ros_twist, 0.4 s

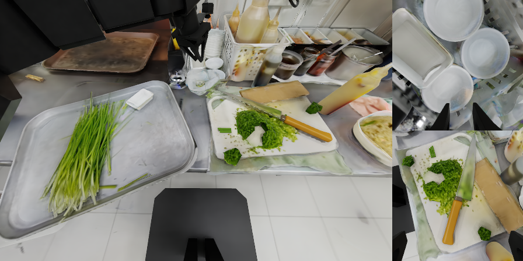R 419 -308 257, 17 55 -82, 96 -29 0, 99. L 649 22 98, 11 -28 -95, -62 -77 15, 21. Base. Camera 218 27 340, 50 0 -86, 0 -100 0

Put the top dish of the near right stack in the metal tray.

right_twist: {linear: {x: 0.000, y: 0.000, z: 0.000}, angular: {x: 0.00, y: 0.00, z: 0.00}}
right_gripper: {position: 0.099}
left_twist: {linear: {x: 0.037, y: -0.042, z: -0.019}, angular: {x: 0.00, y: -0.01, z: 0.00}}
left_gripper: {position: 0.022}
cmd_vel: {linear: {x: 0.000, y: 0.000}, angular: {z: 0.000}}
